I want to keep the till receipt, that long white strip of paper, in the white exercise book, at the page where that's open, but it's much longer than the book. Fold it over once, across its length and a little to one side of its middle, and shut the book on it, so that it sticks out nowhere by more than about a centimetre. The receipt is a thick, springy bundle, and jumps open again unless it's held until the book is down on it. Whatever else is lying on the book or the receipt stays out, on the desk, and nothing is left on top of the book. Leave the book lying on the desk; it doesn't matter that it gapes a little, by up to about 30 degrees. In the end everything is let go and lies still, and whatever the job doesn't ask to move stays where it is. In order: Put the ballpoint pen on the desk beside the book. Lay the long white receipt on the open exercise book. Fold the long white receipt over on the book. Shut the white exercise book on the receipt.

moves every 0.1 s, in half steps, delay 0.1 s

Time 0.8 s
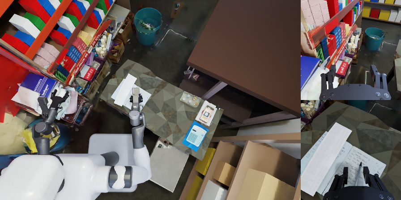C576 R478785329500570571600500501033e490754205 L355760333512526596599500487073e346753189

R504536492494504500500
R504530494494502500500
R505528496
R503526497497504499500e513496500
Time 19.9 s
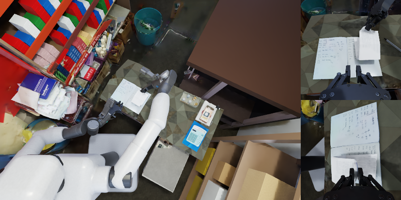C576 R484786336438578493548545576009e508697272 L459772314549552570582500443012e347744253

R484550472e508536487 L557532482510502492500
R483544483498502505493 L556536491512504492500
R489540487 L556536502512504492500
R492538488 L549538502511502494500e542510486
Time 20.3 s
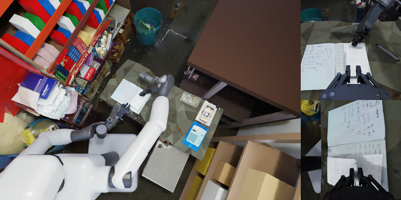C576 R481794332436577493547546575009e508702271 L469778313553543573581500441012e353746252

R495522493 L528522501508500497500e528508488
R497510497e490516501 L520522504504500499500
R497504499e492512501 L523516511505502496500
R499504498e492510501 L522518509505502496500
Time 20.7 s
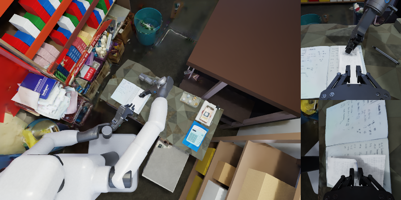C576 R481796332436577493547546575009e507705271 L474782314555539574580500441012e359747251

R501504496e492510503 L518514509506500498500
R501504496 L515512507504500499500
Re492508503 L514510504503502497500
Re491508503 L512508504
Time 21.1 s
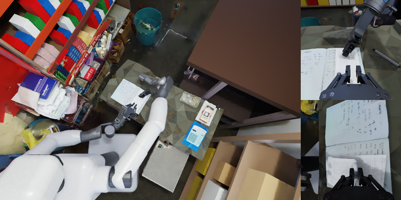C576 R481796332436577492547547575008e507705271 L477785316556535575580500440012e362747250

Re492508503 L512508504504500499500
Re492508503 L515506505
Re492508503 L509508501
Re491508503 L504502501
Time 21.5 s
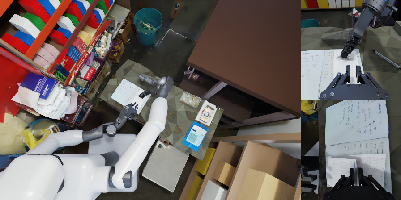C576 R481797332436577492547547575008e507705271 L479786317556533576580501441012e364747250

Re491508503
Re492508503 L504498499
Re492508503 L504498499
Re492508503 L504498499
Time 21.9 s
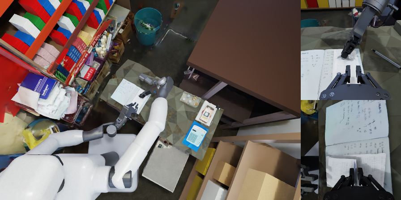C576 R481797332436577492547547575008e507705271 L479786317556533576580501440012e365747250

Re492508503
Re492508503
Re492508503
Re491508503 L498526488508502493500
Re491508503 L497552478517504488500
Re491508503 L493554479509504495500
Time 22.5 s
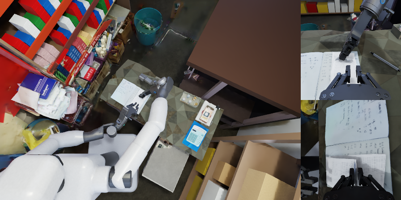C576 R481797331436577492547547575008e507705271 L479792314559525577579501439012e366748248

Re491508503 L495546487504502499500
Re491508503 L500540494507500495500
Re491508503 L497538492
Re492510503 L496534495
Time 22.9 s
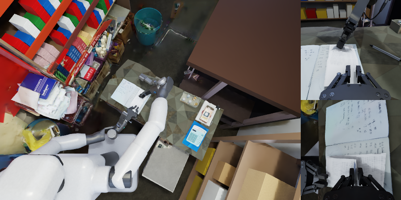C576 R481797331436577492547547575008e507705271 L479798313560521577579501439012e368749245

Re492510503 L497530497
Re492510503 L495528498
Re492510503 L490526497
Re492510503 L488526496
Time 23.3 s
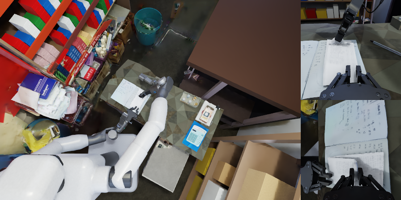C576 R481796332436577493547546575008e507705271 L479802312560520577579500438012e371749243

Re492510503 L488524496
Re492508503 L485528495
Re491508503 L483532495
Re491508503 L481536494498498505500
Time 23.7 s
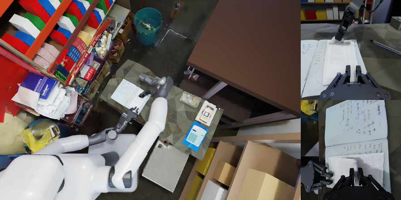C576 R481796332436577493547547575008e507705271 L479802312561518577579500438012e371750242

Re491508503 L479540495496498506500
Re491508503 L479540495494498506500
Re491508503 L479540495494498508500
Re491508503 L481538494494498508500
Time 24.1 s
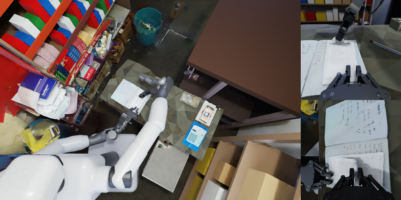C576 R481797332436577492547547575008e507705271 L479802312561516577579499438012e372750242

Re492510503 L481538494494498508500
Re492510503 L479538495494498508500
Re492510503 L479538495494498508500
Re492510503 L481538494494498508500
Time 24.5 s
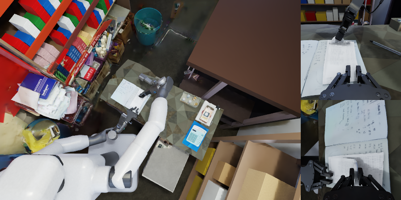C576 R481796332436577492547547575008e507705271 L479802312561516577579499438012e372750242

Re492510503 L481538494494498508500
Re492508503 L479538495494498508500
R500500500498500501514e492508503 L479540495494498508500
R500498500498500501511e492506503 L478542493494498508500
R507490519513502495508 L477544493494498508500
R513480536528504490500 L477546493494498508500
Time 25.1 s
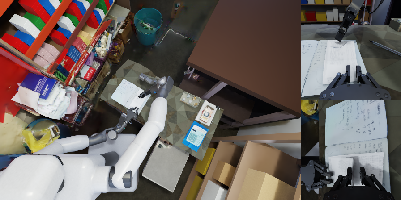C576 R482796334439579498550540577018e509702270 L479802312561516577579499438012e372750242

R490476550530504489500 L477546493495498510500
R463486557525502491500 L476548491493498511500
R460492548520500495500 L476548491493498511500
R462496549518500496500 L477548493493498511500
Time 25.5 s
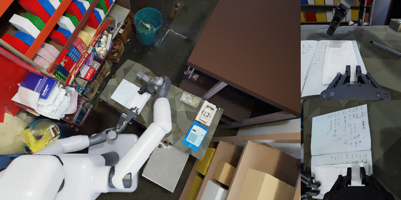C576 R478795343443582512554525581018e513697269 L479802312561515578579499438012e372750242

R458500555519502493500 L477548493493498511500
R450500558519502493500 L476548491493498511500
R451502553520502495500 L476548491493498511500
R450502558520502495500e476520510 L477548493493498511500
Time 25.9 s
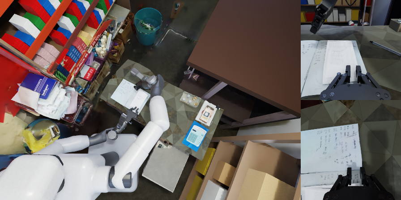C576 R469795356449582527556508582018e508698272 L479802312561515578579499438012e372750242

R453506553517502494500 L477548493493498511500
R451506555518502496500 L476548491493498511500
R457510553515502495500 L476548491493498511500
R465512544511502496500 L477548493493498511500
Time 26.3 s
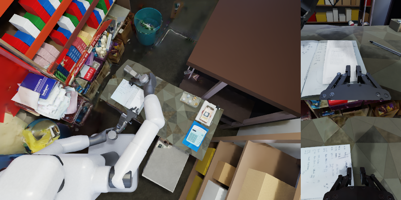C576 R460797367453580537558496582018e502702275 L479802312561515578579499438012e372750242

R478508529508500497500 L477548493493498511500
R484510522 L476548491493498511500
R484512522504502499500 L476548491493498511500
R482512521 L477548493493498511500
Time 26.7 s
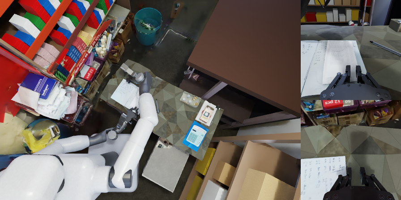C576 R456799371454579540558493581018e495705277 L479802312561515578579499438012e372750242

R487510517 L477548493493498511500
R490508514 L476548491493500511500
R491506512502500499500 L476548491493500511500
R491506512 L477548493493498511500
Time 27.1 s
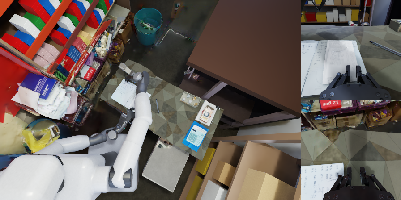C576 R454801374454579541558492581018e488709278 L479802312561515577578499438012e372750242

R491506512 L477548493493498511500
R493508511 L476548491493498511500
R496504508 L476548491493498511500
R501502504e504502499 L475548494493498511500
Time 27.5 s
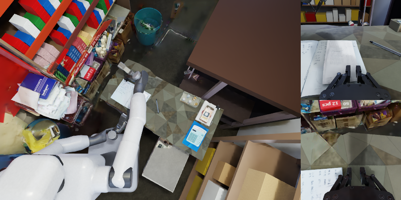C576 R452802376454579541558491581018e482713278 L479802312561515577579498438012e372750242

Re515496499 L477548493493498511500
Re515494501 L476548491493498511500
R496498499e515492501 L476548491493498511500
Re517492500 L477548493493498511500
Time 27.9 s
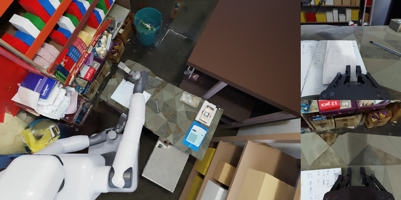C576 R452802376454579541558491581018e481714278 L479802312561515577579498438012e372750242

Re515492501 L475548494493498511500
Re515492501 L476548491493498511500
Re515492501 L476548491493498511500
Re515492501 L477548493493498511500
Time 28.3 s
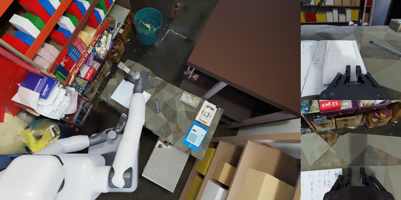C576 R452802376454579541558491581018e480714278 L479802312561515578579498438012e372750242

Re515492501 L477548493493498511500
R498508501e499504498 L476548491493498511500
R496514499e482516496 L476548491493498511500
R494520496e485516495 L477548493493498511500
R495514491e529494498 L475548494493498511500
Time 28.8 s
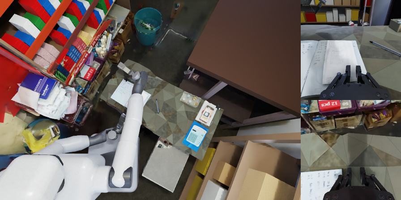C576 R452804376455579541558491581018e478715278 L479802312561515578579498438012e372750242

R492508488 L476548491493498511500
R493502492e547480501 L476548491493498511500
R490498491 L477548493493498511500
R490500489e538482499 L477548493493498511500
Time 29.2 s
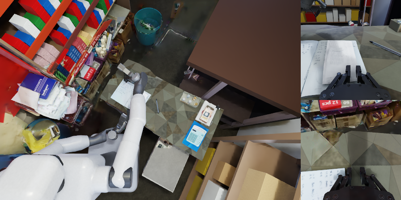C576 R451805374455579541558491581018e484714277 L479802312561515578579498438012e372750242

R495500491 L476548491493498511500
R494500496 L476548491493498511500
R497502497 L477548493493498511500
R497502497 L477548493493498511500
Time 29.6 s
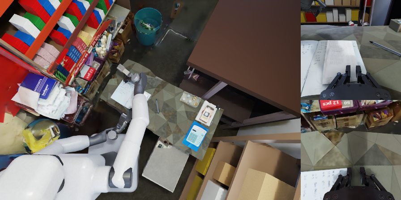C576 R451805373455579541558491581018e486712277 L479802312561515578579498438012e372750242

R497502497 L476548491493498511500
R497502497 L474548492493498511500
R497502497 L477548493493498511500
R497502497 L477548493493498511500
L474548492493498511500
L474548492493500511500
L477548493493500511500
L475548494493498511500
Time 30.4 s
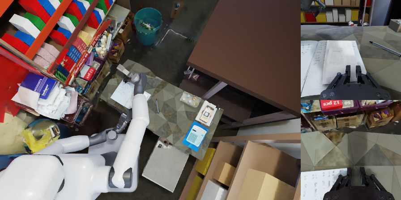C576 R450805373454579541558491581018e487712277 L479802312562515577578498438012e372750242

L475548494493498511500
L475548494493498511500
R500496500 L475548494493498511500
R500492500 L475548494493498511500
R500488500 L475548494493498511500
R500486500 L475548494493498511500
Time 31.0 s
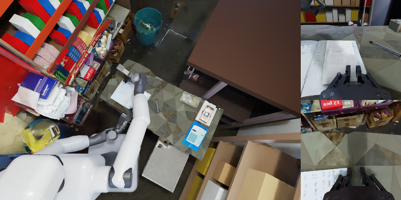C576 R451804373454579541558491581018e488711277 L479802312562515577578498438012e372750242

R500478500 L475548494493498511500
R500472500 L475548494493498511500
R502462499 L475548494493498511500
R506456498499496503500 L475548494493498511500
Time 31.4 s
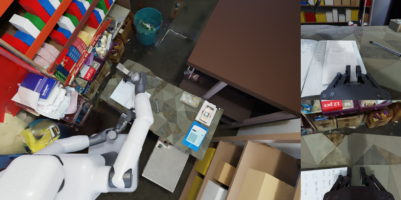C576 R451799373455579541558491581018e493707277 L479802312562515577578498438012e372750242

R511450494497494503500 L475548494493498511500
R516448492495494504500 L475548494493498511500
R525444487495494504500 L475548494493498511500
R531444485495494504500 L475548494493498511500
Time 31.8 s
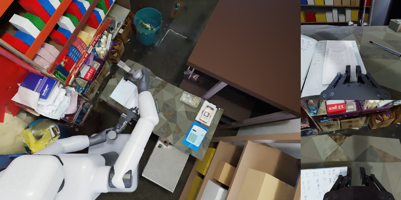C576 R454789370450579535554497584018e500700276 L479802312562515577578498438012e372750242

R542444481497496503500 L475548494493498511500
R549446477496496501500 L475548494493498511500
R555456468 L475548494493498511500
R556462468e562478459 L475548494493498511500
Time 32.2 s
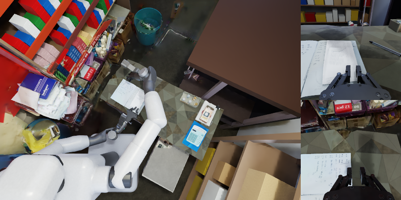C576 R462779364447579531552501586018e509694272 L479802312562515577578498438012e372750242

R540476475e546490467 L475548494493498511500
R534480477 L475548494493498511500
R546482469 L475548494493498511500
R545486476 L475548494493498511500
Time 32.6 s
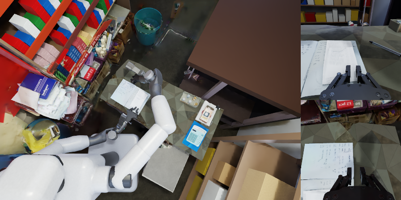C576 R473775356448579531552501586018e519691265 L479802312562515577578498438012e372750242

R544498474 L475548494493498511500
R549506466 L475548494493498511500
R548508473 L475548494493498511500
R541514473 L475548494493498511500
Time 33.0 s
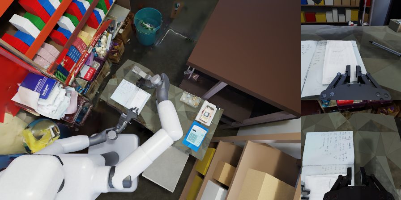C576 R480776350447579531552501586018e525690258 L479802312562515577578498438012e372750242

R544520470 L475548494493498511500
R542522475 L475548494493498511500
R528524477 L475548494493498511500
R524524479 L475548494493498511500
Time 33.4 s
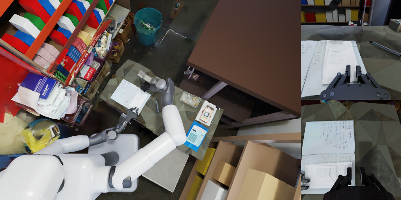C576 R487780345447579531551501586018e528690254 L479802312562515577578498438012e372750242

R529526479 L475548494493498511500
R517516488 L475548494493498511500
R511512490 L475548494493498511500
R511514488 L475548494493498511500
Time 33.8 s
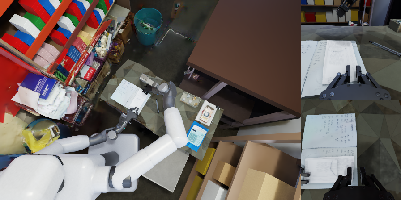C576 R489783342447579531551501586018e529692252 L479802312562515577578498438012e372750242

R514516487e506514487 L475548494493498511500
R511514490e506514487 L475548494493498511500
R506508494 L475548494493498511500
R506508494 L475548494493498511500
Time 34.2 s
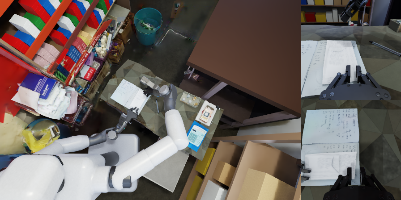C576 R490786339448579531552501586018e531693251 L479802312562515577578498438012e372750242

R508510493 L475548494493498511500
R508510493 L475548494493498511500
R507506495 L475548494493498511500
R505504496 L475548494493498511500
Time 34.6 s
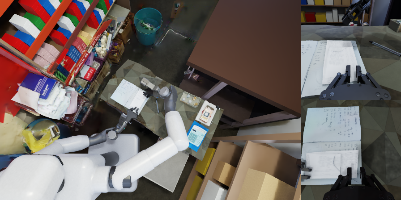C576 R490788337447579531552501586018e531693249 L479802312562515577578498438012e372750242

R502502495 L475548494493498511500
R502502495 L475548494493498511500
R500500500 L475548494493498511500
R500500500 L475548494493498511500
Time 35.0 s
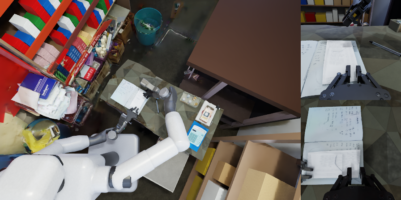C576 R490788336447579531552501586018e532693249 L479802312562515577578498438012e372750242

L475548494493498511500
R505500502 L475548494493498511500
R508500504 L475548494493498511500
R508500504 L475548494493498511500
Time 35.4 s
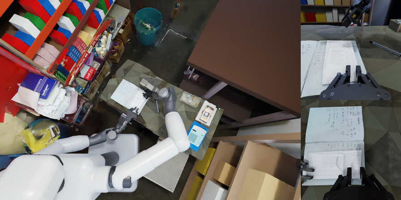C576 R489788336447579531551501586018e532693249 L479802312562515577578498438012e372750242

R506498504 L475548494493498511500
R506498504 L475548494493498511500
R505500502 L475548494493498511500
R503498503 L475548494493498511500
R503498501 L475548494493498511500
L475548494493498511500
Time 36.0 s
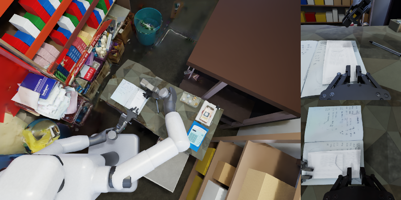C576 R490788336448579531552500586018e532693249 L479802312562515577578498438012e372750242

L475548494493498511500
L475548494493498511500
L475548494493498511500
R480506522501500502490 L475548494493498511500
R460512544503502501490 L475548494493498511500
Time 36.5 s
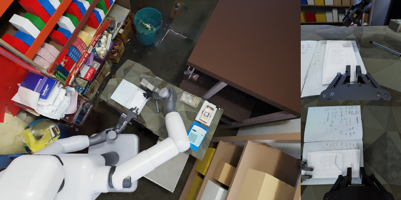C576 R489788338448579532552500585014e530694250 L479802312562515577578498438012e372750242

R449514554504502499494 L475548494493498511500
R467510533 L475548494493498511500
R466510535502502499500 L475548494493498511500
R461514545504504499500 L475548494493498511500
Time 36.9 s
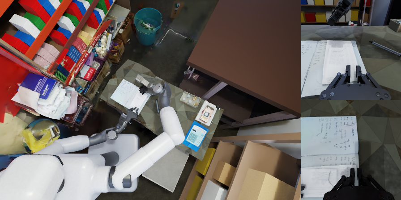C576 R480791348450579535554497584006e524697258 L479802312562515577578498438012e372750242

R446514551504502501500 L475548494493498511500
R467512533 L475548494493498511500
R469512532502504499500 L475548494493498511500
R461514545 L475548494493498511500
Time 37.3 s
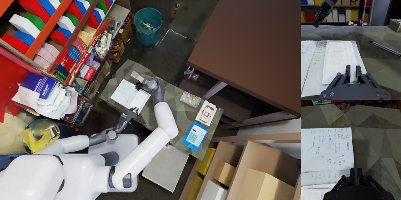C576 R474793356451579538555495583006e518700264 L479802312562515577578498438012e372750242

R446514551504502501500 L475548494493498511500
R467510533e466526518 L475548494493498511500
R468516530502502499500 L475548494493498511500
R458520542502504499500 L475548494493498511500
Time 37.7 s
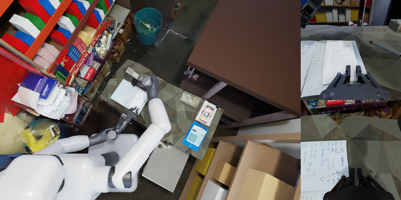C576 R466795364452578540556492582006e509704270 L479802312562515577578498438012e372750242

R442520548 L475548494493498511500
R469514526 L475548494493498511500
R474518516503502501500 L475548494493498511500
R469526515 L475548494493498511500
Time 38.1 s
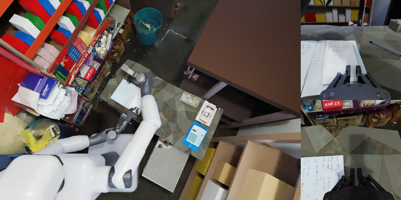C576 R459798372453578542557490581006e498709274 L479802312562515577578498438012e372750242

R458528513 L475548494493498511500
R470522511 L475548494493498511500
R482518508 L475548494493498511500
R488520502 L475548494493498511500
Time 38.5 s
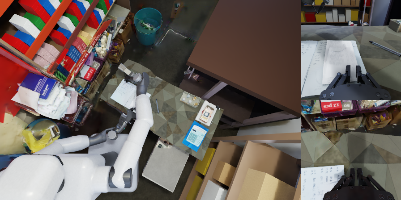C576 R452802374453577542557490582006e490713276 L479802312562515577578498438012e372750242

R493520498 L475548494493498511500
R498520494 L475548494493498511500
R496514495 L475548494493498511500
R494510494 L475548494493498511500
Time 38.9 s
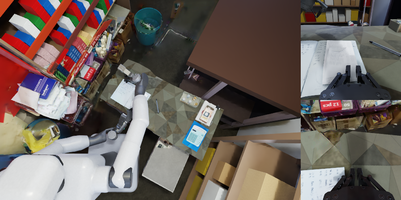C576 R452805374453577543557490581006e486715276 L479802312562515577578498438012e372750242

R490508491497498503500 L475548494493498511500
R492506488495498504500 L475548494493498511500
R494506489496498501500 L475548494493498511500
R494504494 L475548494493498511500
